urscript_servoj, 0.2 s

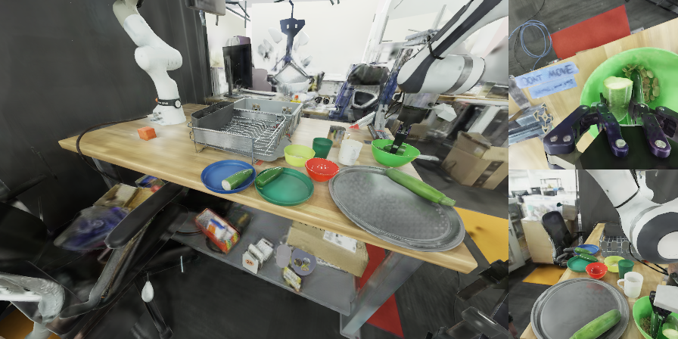R joints -17 44 -12 -101 16 144 -61, 574 -314 53, -1 0 -100, -37 93 0, 35. Camera 263 485 359, 74 -39 -54, -45 -89 2
servoj([-0.2929, 0.7611, -0.2161, -1.7667, 0.2809, 2.5062, -1.0633])
rq_move(154)

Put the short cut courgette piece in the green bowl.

servoj([-0.2966, 0.7777, -0.2115, -1.7584, 0.2830, 2.5161, -1.0663])
rq_move(255)
